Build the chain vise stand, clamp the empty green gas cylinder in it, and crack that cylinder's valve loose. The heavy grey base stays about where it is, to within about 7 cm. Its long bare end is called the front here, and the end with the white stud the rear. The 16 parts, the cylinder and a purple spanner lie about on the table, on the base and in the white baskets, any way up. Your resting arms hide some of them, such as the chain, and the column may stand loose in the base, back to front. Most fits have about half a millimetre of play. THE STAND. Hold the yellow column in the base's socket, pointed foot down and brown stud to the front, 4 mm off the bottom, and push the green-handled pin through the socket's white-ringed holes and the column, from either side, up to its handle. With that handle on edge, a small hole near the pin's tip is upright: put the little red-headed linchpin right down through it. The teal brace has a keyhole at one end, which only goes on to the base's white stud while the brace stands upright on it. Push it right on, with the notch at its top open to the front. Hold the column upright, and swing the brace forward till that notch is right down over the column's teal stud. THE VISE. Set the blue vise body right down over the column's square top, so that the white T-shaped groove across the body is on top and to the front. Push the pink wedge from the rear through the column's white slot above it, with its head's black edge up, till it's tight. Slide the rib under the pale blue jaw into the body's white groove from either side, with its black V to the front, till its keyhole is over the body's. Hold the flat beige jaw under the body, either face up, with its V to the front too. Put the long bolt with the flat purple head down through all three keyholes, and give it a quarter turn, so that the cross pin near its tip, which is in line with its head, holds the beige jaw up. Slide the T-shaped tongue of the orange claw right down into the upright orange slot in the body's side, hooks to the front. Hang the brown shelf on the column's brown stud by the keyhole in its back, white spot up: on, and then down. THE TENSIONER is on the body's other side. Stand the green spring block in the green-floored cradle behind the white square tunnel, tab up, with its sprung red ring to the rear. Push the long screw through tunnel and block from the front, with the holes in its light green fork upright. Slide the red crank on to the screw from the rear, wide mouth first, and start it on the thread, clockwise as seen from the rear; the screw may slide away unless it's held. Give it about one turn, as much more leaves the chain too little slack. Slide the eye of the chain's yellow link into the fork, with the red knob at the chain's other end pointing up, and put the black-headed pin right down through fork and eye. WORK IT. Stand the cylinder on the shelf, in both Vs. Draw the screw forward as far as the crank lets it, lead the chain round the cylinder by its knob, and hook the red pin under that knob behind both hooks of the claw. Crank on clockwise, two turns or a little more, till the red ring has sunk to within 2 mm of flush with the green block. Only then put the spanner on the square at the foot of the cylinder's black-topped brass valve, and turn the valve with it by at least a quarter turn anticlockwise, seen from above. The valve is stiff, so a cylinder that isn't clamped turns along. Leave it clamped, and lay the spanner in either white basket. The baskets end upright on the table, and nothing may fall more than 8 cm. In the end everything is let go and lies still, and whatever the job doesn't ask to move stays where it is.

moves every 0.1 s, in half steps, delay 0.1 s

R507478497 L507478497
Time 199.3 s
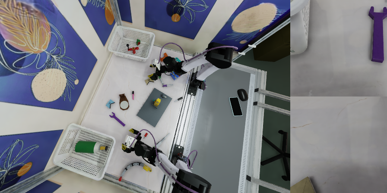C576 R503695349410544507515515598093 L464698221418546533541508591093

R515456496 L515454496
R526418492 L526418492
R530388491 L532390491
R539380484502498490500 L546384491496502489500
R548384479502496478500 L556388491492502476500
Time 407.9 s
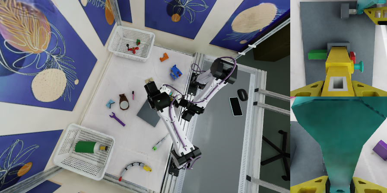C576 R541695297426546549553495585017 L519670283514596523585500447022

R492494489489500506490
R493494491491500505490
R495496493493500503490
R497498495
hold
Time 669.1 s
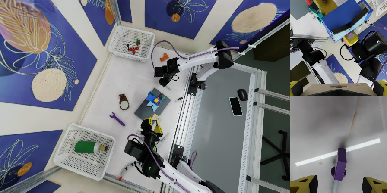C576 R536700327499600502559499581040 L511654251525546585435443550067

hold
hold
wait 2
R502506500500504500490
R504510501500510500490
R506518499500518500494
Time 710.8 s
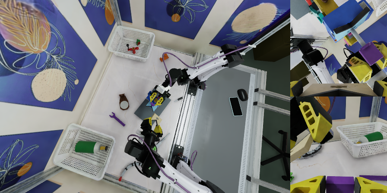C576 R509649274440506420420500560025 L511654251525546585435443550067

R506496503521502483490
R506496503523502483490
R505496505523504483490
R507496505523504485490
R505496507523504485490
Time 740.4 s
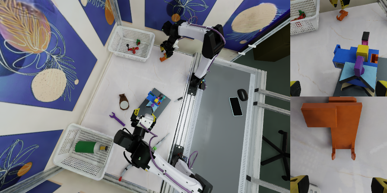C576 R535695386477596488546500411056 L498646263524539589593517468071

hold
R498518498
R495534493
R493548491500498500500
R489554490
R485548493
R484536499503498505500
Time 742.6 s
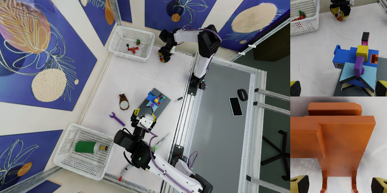C576 R533708384477596487546499411056 L499645263524539589593517468071

hold
R502498500498500500460
R502498498498500500460
R502498498498500500462
R502498498498500500470
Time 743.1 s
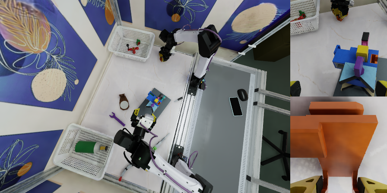C576 R533708384477596487546499411031 L499645263524539589593517468071

R500498498498500500470
R502498498498500500470
R502498500
R502500500
R500498500
R500498498
R501474496
R501450494
R507422467504502501490
R511398445510504504490
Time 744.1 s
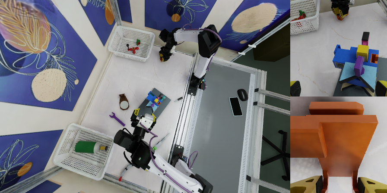C576 R533707383478596485546497411031 L498645263524539589593517468071

R516382413517502509490
R523380396521500509490
R528400393525492508490
R525414399529486507490
R518432414535480508490
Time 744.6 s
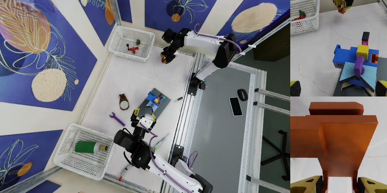C576 R533686364470595493551510415031 L498645263524539589593517468071

R510440427537478510490
R503448442540476513490
R496450451540476515490
R491450456541476519490
R486446459543476521490
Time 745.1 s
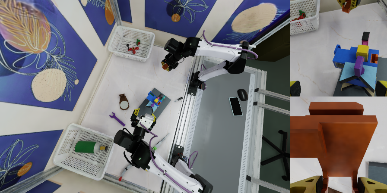C576 R532676346463593502567528432031 L498645263524539589593517468071

R484442459542476525490
R480438458544476529490
R478432458543478533490
R477424458543478537490
R475418457540480541490
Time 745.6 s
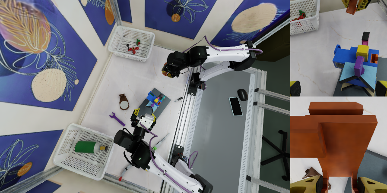C576 R531669330455589510579545459031 L498645263524539589593517468071

R473408457539480545490
R473398455538482551490
R475388453538484555490
R477380454535486560490
R481378452532490562490
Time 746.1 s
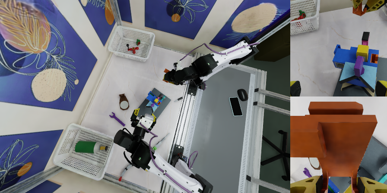C576 R531662315441579515579560491031 L498645263524539589593517468071

R481380454528494563490
R481382452524498565490
R480398472515504557490
R475410466509508556490
R473416453505510558490
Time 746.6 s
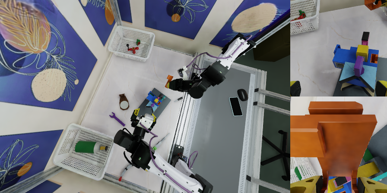C576 R532651302422561517563576516031 L499645263524539589593517468071

R475422443503508557490
R474434435497510556490
R470444436491512555490
R471454430489514555490
R477460454489514545490
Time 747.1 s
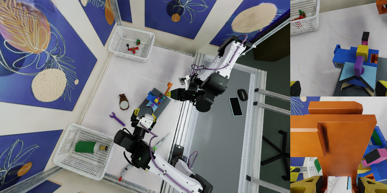C576 R529646287410541516544587522031 L499645263524539589593517468071

R477466452485512544490
R478472450483512544490
R476484435480510545490
R482480450484510536490
R483484457478510537490
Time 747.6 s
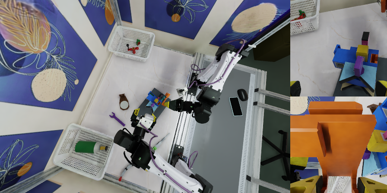C576 R525650273405527514529594520031 L499645263524539589593517468071

R480486458473512540490
R483500457473510540490
R482508463472510538490
R484496475468510535490
R486482488466510533490
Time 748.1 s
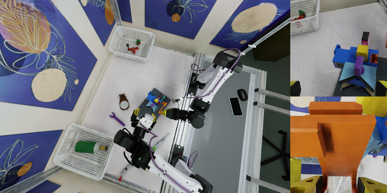C576 R521660263402514512516598515031 L499645263524539589593517468071

R483476505471510528490
R483474519474510522490
R484474526479510519490
R486478526483510516490
R488486522486508512490
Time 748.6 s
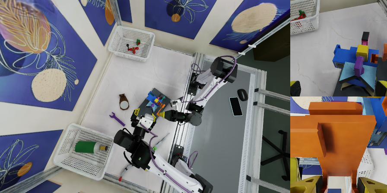C576 R519662261401505512506600505031 L499645263524539589593517468071

R491490519489506508490
R491492519490504509490
R491494519491504507490
R493494515493504507490
R496488512493504507490
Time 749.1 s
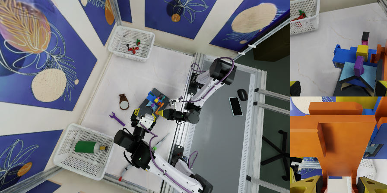C576 R517663263401504514505600504031 L499645263524539589593517468071

R498484510491504507490
R498484510493502507490
R498484512493502507490
R498484512493504507490
R498486510493504505490
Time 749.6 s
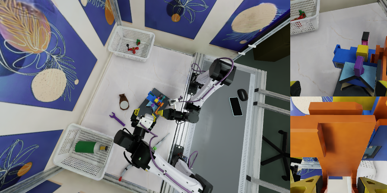C576 R516664264401503514504600503031 L499645263524539589593517468071

R499486506493502505490
R501490504495502503490
R501494504
R501496504
hold
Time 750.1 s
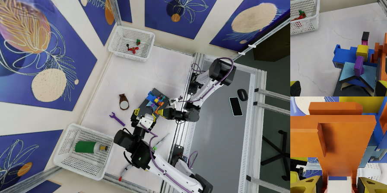C576 R516662264401502514502600500031 L499645263524539589593517468071

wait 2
R499504504
R499508506
R499514508500502500490
R497516506
R498512502
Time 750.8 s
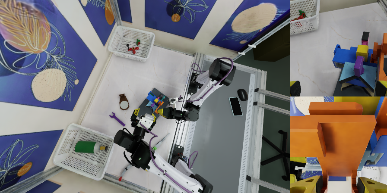C576 R516663265401502515502600500031 L499645263524539589593517468071

R498510500
R498510498
R498510498
R498510498
R498510498
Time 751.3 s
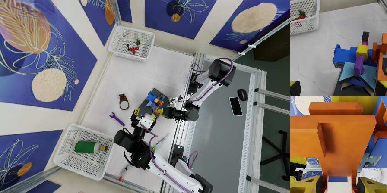C576 R516663266401501515501600499031 L499645263524539589593517468071

R498508500
R500504500
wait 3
R500504500
R500506500
R500508500
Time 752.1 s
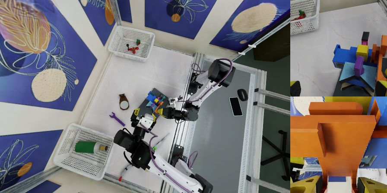C576 R516664265401502515502600500031 L499645263524539589593517468071

R500508500
R500506500
R500506500
hold
hold
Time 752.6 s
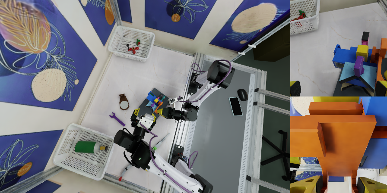C576 R516666265401502515502600501031 L499645263524539589593517468071

hold
hold
hold
R500504500
R500510500
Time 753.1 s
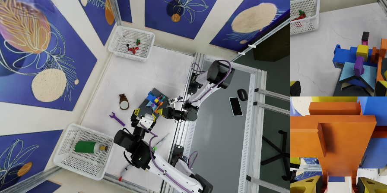C576 R516666265401502515502600500031 L499645263524539589593517468071

R498516500
R500518500
R500516500
R500514502
R500514500
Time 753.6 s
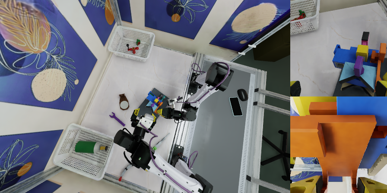C576 R516670266401502515502600501031 L499645263524539589593517468071

R500516500
R500516500
R500516500
R500508500
R498504500
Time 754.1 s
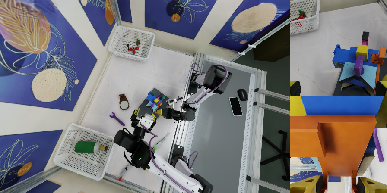C576 R516673266401502515502600500031 L499645263524539589593517468071

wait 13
R500500500
hold
hold
hold
R500500500500500500522
R500500500500500500522
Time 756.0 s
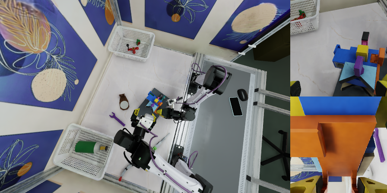C576 R516673266401501515501600500031 L499645263524539589593517468071

R500500500500500500519
R503496496
R503496496
R503494496
R519494493 L479504507496494497522
R538496492 L457506515490488496522
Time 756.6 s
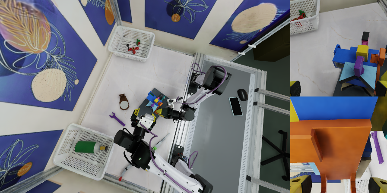C576 R516674266401502516502600500051 L499645263524539589593517468076

R545494495502498500500 L431520523487480496512
R547490496504496499500 L412532530483474495500
R536480502504498499500 L417538527485474495500
R527472506506498499500 L415546527486474498500
R523468508509494497500 L413550526490472500500
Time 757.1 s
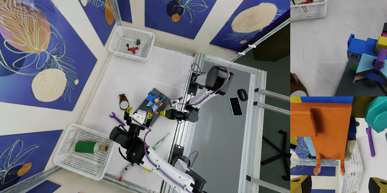C576 R522675264401503512504600505051 L490651266517547587597509477093

R521474507513492496500 L410552528491472503500
R523476506519488493500 L411560526491472503500
R522478502524484492500 L415570525491472503500
R522482500528482490500 L418574521491472503500
R522486500530480489500 L422584520491472503500
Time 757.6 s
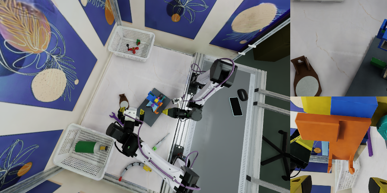C576 R525672266401506509507599513051 L478661269505553585599505491093

R524490500532478489500 L424588518493470503500
R524494502533476487500 L426586516495472503500
R526496504533476487500 L428588517495472503500
R525496506533476485500 L428586519497474504500
R527500508535476485500 L432584517497474506500
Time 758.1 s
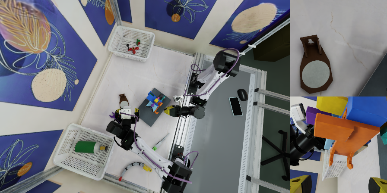C576 R529671267401512500512595530051 L468677270495558581600502505093

R530504513535474483483 L437588516499474506500
R531508519537472484483 L441590515499476506500
R530508517533474485490 L449576514501480506500
R530510527535472481500 L453568513501482508500
R533512536538470478500 L460562512503482509500
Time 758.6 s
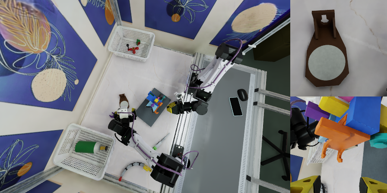C576 R533671271403523489515587547034 L461694270486561578598499518093

R538508555539466474500 L466544513502486511500
R541506570539466470500 L474530512503490509500
R540498579531468471500 L478514513503494509500
R540492577527470472500 L480508513503496509500
R539480573519470473500 L482512511503496507500
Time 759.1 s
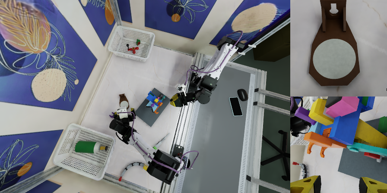C576 R538669283410539479518575563034 L459699270481561577597500523093

R533456560509474481500 L484512510503496507500
R530438552500476488500 L487512508501498506500
R529428545493478495500 L491506505
R524442526494480497500 L493502503
R523434522491482505500
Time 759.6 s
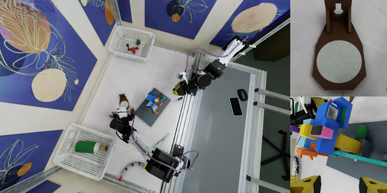C576 R542662298417549475523572565034 L457700271479560577597503525093

R521420520488484510500
R520402528483488516500
R515410519485490518500
R518404513486488524500
R518402513488488526500
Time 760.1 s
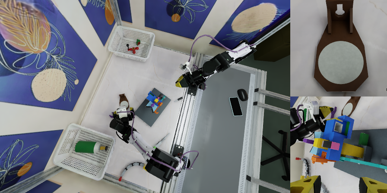C576 R544652306416547472522576561034 L457701272478560577597503525093

R519388521487492530500
R516398517489494531500
R521394509491492533500
R523392510492492535500
R523380518494494538500
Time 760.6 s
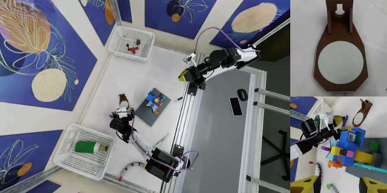C576 R546641310413538470517581556034 L457701272478560577597503525093

R522390516494496538500
R524398504498492536500
R525410496502490535500
R522408500502492535500
R522412504503496533500
